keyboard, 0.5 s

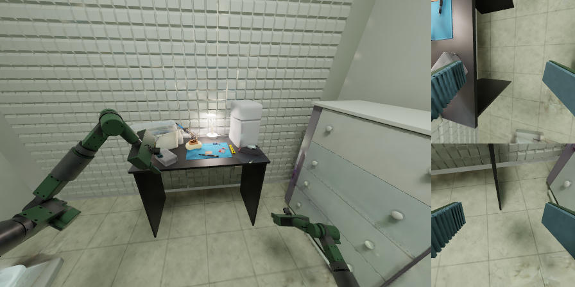R 390 764 549, -3 69 73, 100 4 0, 86. L -267 385 544, 26 90 36, 14 33 -93, 86. Base. Camera 539, 0 46 89, 100 0 0

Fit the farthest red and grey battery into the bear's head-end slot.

B 23 -8 -0.8
